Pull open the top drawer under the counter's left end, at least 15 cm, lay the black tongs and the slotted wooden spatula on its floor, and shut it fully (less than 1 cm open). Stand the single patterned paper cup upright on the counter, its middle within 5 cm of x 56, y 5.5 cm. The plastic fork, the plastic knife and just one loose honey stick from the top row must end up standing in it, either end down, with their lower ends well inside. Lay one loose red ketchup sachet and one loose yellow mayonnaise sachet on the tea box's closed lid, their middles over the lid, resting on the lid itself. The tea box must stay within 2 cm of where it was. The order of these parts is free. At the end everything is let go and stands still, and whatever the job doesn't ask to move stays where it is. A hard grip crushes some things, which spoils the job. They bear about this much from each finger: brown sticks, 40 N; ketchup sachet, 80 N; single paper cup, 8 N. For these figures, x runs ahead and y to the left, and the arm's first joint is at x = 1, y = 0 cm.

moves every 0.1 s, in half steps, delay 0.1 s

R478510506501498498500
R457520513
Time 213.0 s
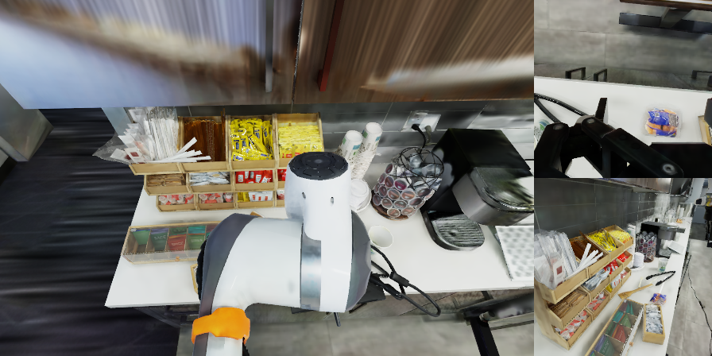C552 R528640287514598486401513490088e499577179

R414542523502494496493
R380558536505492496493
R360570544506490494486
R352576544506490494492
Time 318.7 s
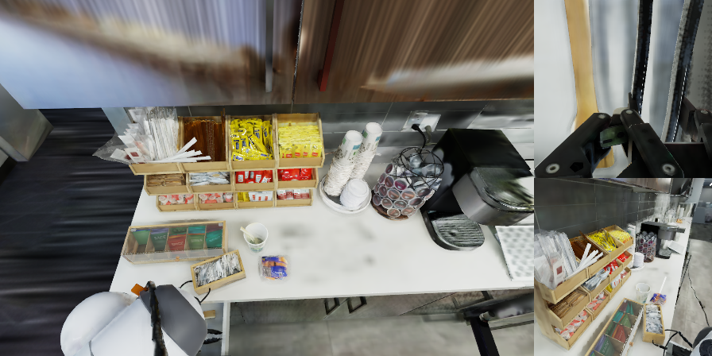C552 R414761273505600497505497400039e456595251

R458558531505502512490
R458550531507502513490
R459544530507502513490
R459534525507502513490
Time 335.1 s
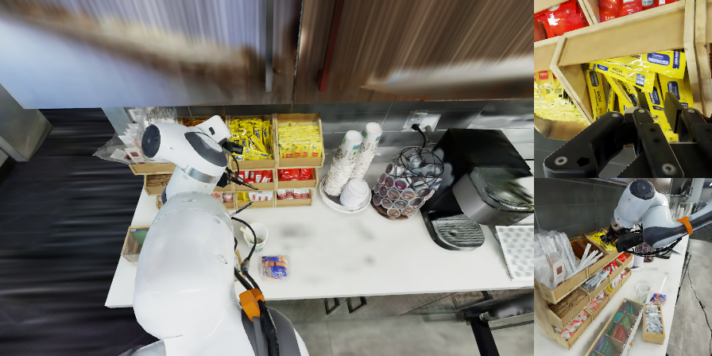C552 R480646398543566561412517544022e485580247

hold
R504502505
R507504508
R511508513
R514512519
R519516524
R519520528
R518524530
R517524532
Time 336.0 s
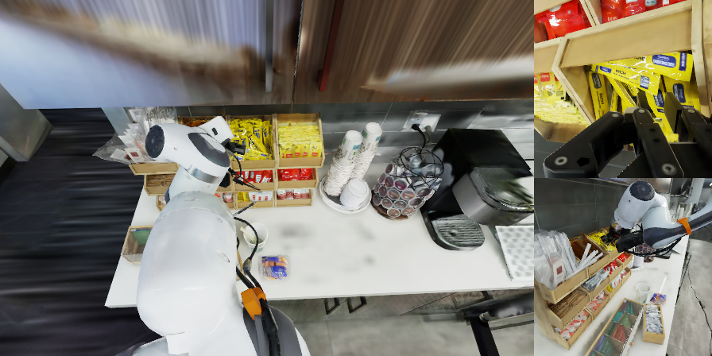C552 R482647399543566561412517544022e485580248

R514522533
R514518533
R511516534
R511514534
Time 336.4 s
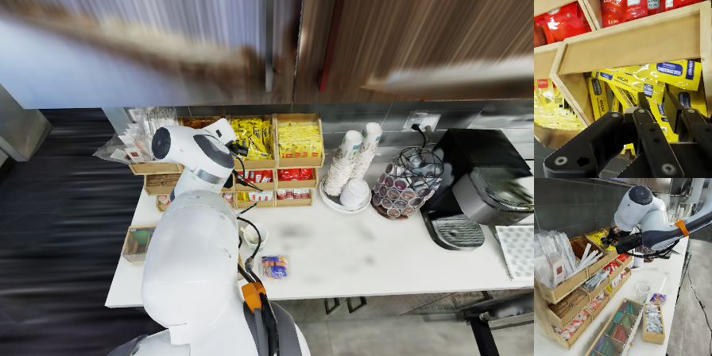C552 R483650400543567561412517544022e485581249

R509510533
R509508533
R508504532
R506502531
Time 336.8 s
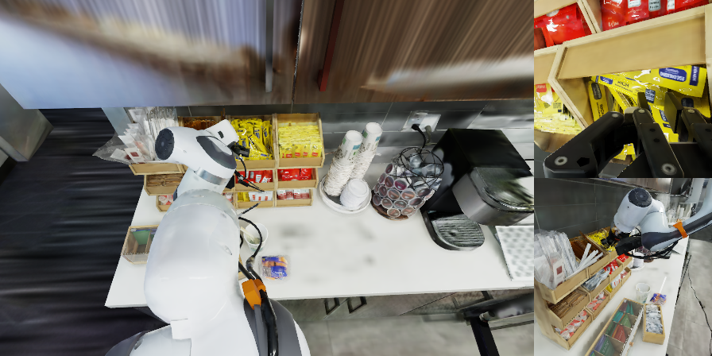C552 R484652401543567561412517544022e485582250

R504500530
R504500530
R504502525
R505502521
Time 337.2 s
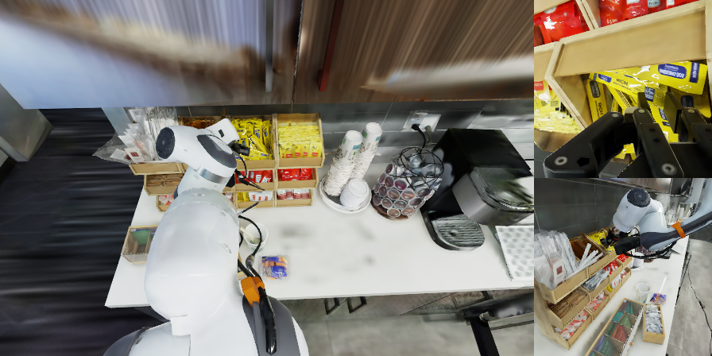C552 R484652403543567561412516544022e484582251

R505504512
R504502505
R504498500
R503496495
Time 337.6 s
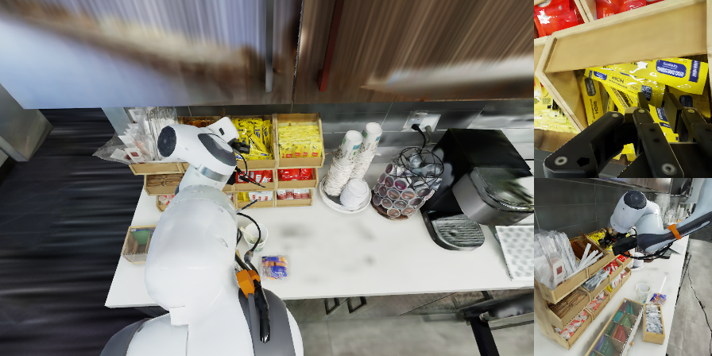C552 R484653405543566561412517544022e483584254

R503496495
R501496494
R501496494
R499496493
R499496493
R499496493
R499496493
R499498493
R499500493
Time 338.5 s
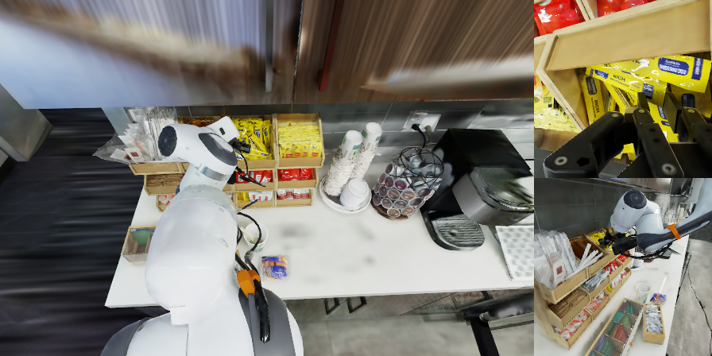C552 R485652406544566561412517544022e483584254

R499502493
R499504493
R499504493
R499504493
R501502494497502496500
R503500495498504492500
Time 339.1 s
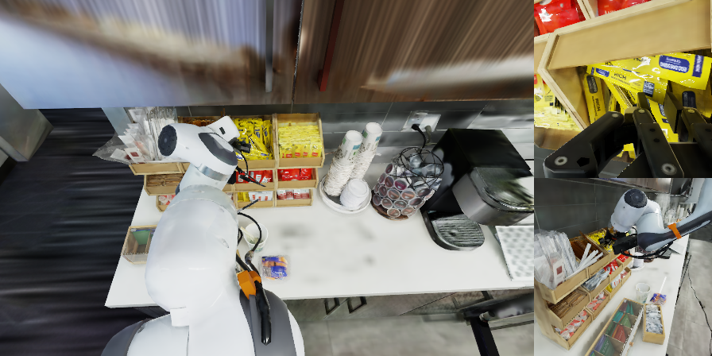C552 R485652405543566562412517544022e484583253

R507496495497510485500
R511492497496516477500
R512486500497520473500
R512482507499524470500
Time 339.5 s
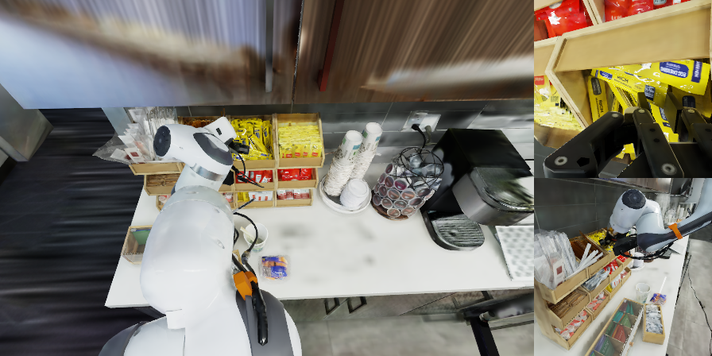C552 R485652403548565558414523545022e482584253

R515480515499526468500
R511482522500528466500
R506484526503524470500
R504484530506520473500
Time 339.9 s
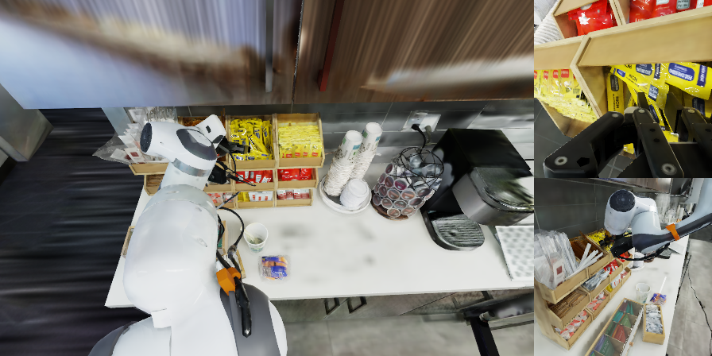C552 R486650400563561549423537552022e478586255

R501486530508514482500
R498484529508510486500
R497484526509508491478
R496486523509506491478
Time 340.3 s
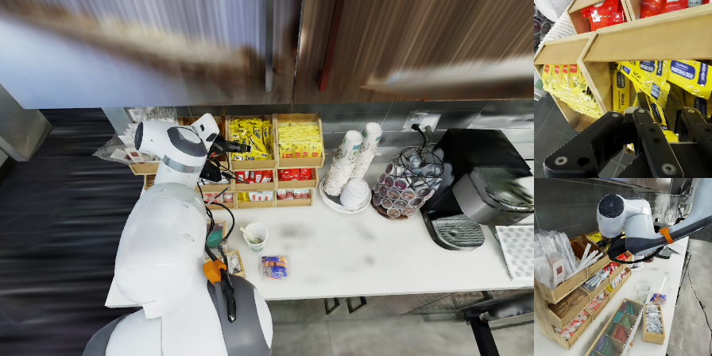C552 R486650401567558546427541555020e475589257

R497488521508506493481
R500490521508506493491
R503490520508506493500
R500492521508506493500
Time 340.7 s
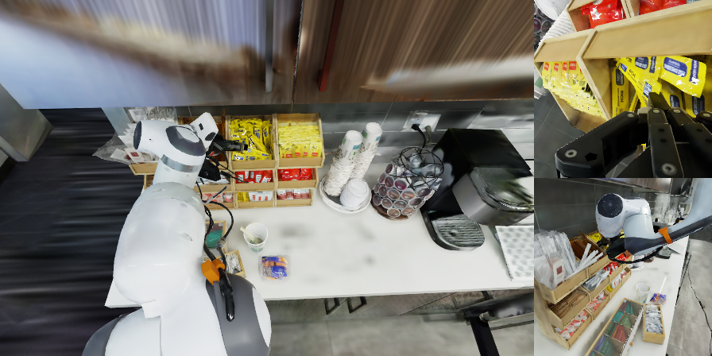C552 R486649401568557546427541555001e475589258

R501492519507506492500
R499494515506504494500
R499498511
R499500506
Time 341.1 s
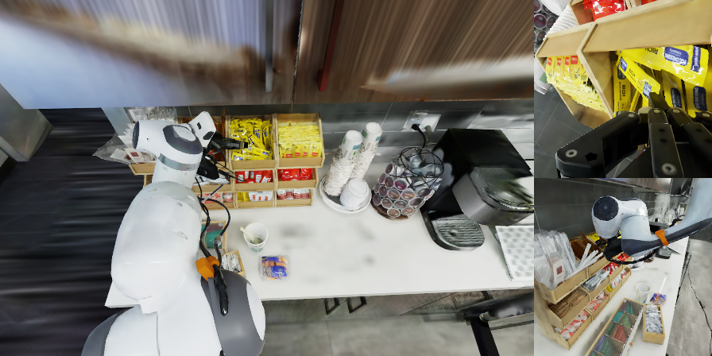C552 R486648404571553546431542559001e473591260

hold
hold
hold
hold
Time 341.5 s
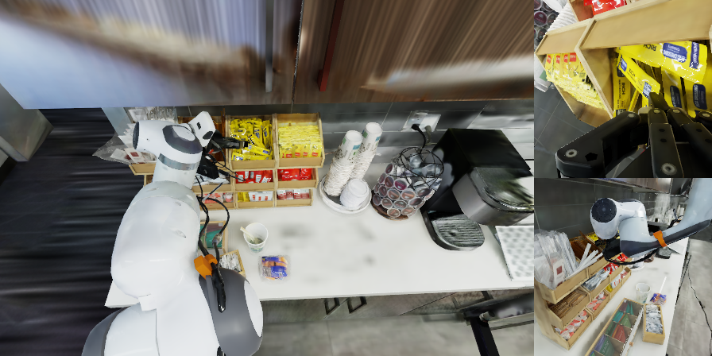C552 R486648404571553546431542559001e473592260

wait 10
R499504497
R499504497
R499504497
hold
hold
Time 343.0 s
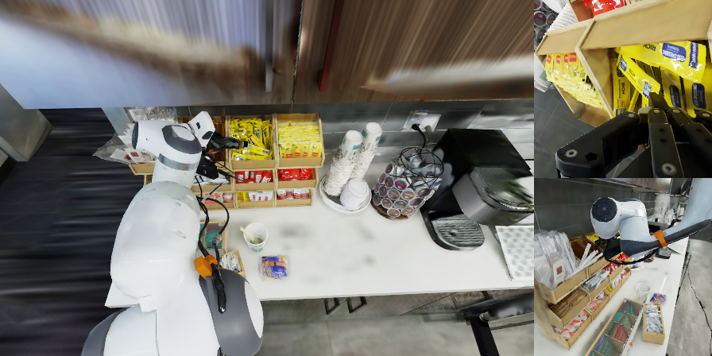C552 R486648404571553546431542559001e473592260

hold
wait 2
R494494503
R489488503501498498499
R475476504504496497499
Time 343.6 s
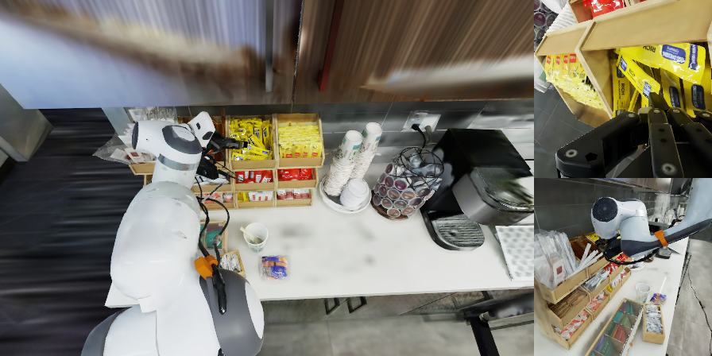C552 R485648404571553546430542558001e473591260

R465462506506496494499
R462440499510494490499
R462422495514494487499
R468410471515494485499
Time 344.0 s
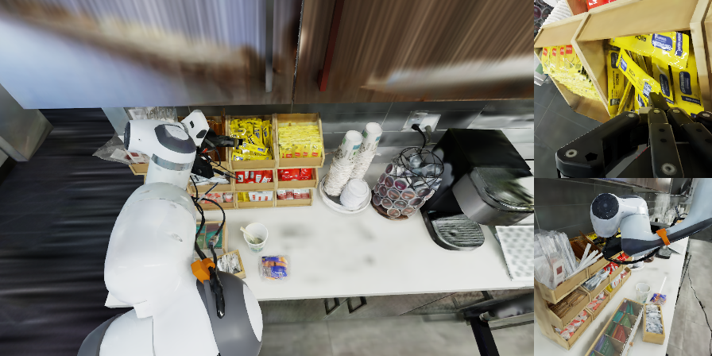C552 R479642404569551551428541557001e473589257

R478406445515496485499
R487424399512500486499
R494442362509502489499
R485478341498498487499
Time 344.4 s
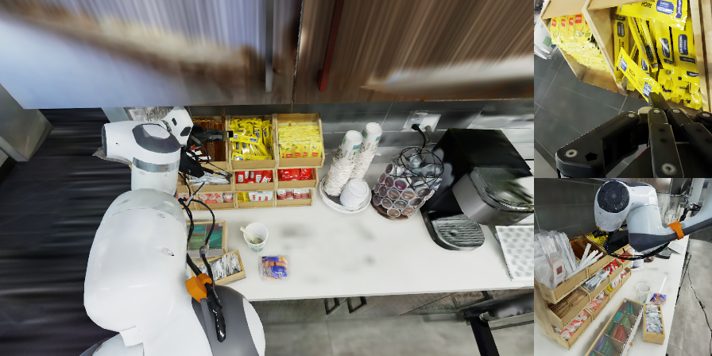C552 R474632398570544557428541557001e474585251

R474506331489492483499
R457548346474484477499
R444578366465478469499
R436598387455474462499
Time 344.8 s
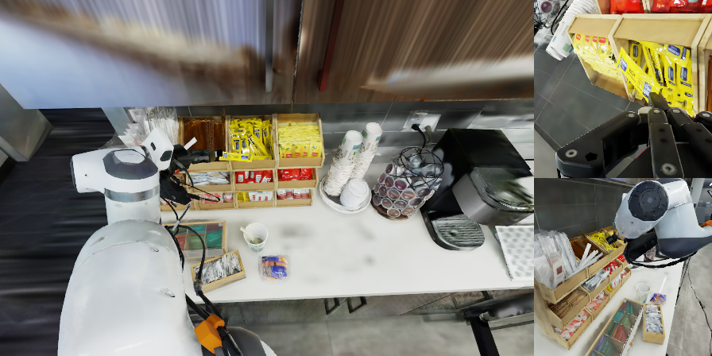C552 R466636374568544558428551546001e481577237

R434606404451470457499
R432606417449470456499
R430604420449470456499
R432606428449474456499
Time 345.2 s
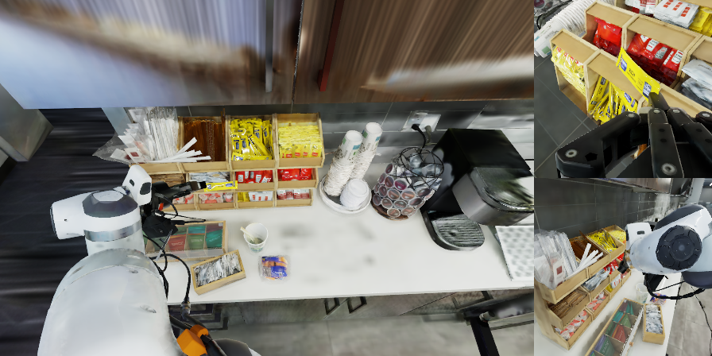C552 R454651361566546560432570521001e480576234

R433612436451474457499
R437618449455476457499
R443624459460478460499
R449628472466480463499
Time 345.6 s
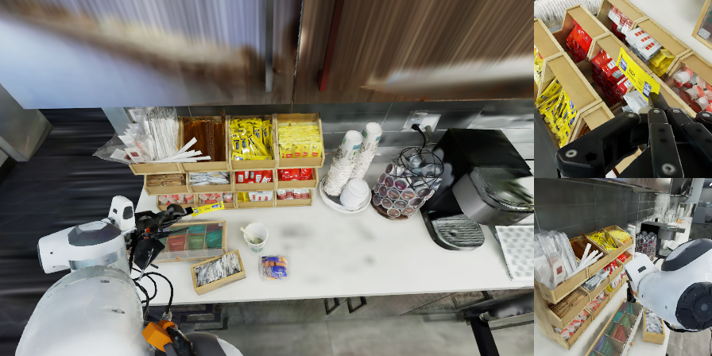C552 R443669349564548560445583492001e474578235

R452632483468482467499
R460628494474484472499
R463624505479486477499
R473598515486492483499
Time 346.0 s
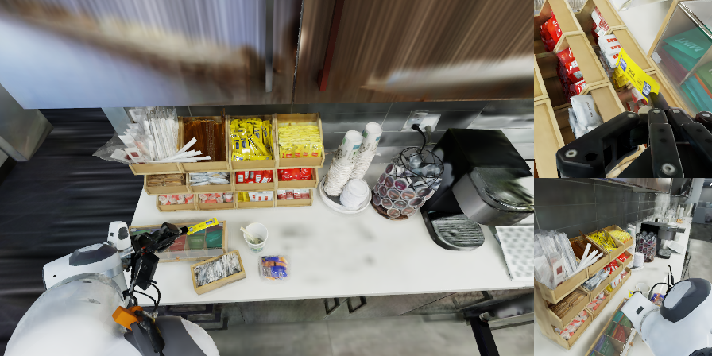C552 R436689343564548560459587474001e464583239

R480576523492496489499
R485552528497500494499
R488536530
R491520529
